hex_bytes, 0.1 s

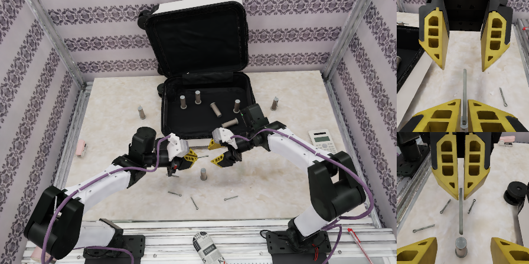R 14 809 425, -89 44 -13, -15 -1 99, 44. L -48 806 411, 92 35 17, 18 -1 -98, 3. Camera 977, -4 84 54, 100 4 0

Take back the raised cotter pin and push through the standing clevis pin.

7FE8007FB8097FC801851800800800800800800FFF
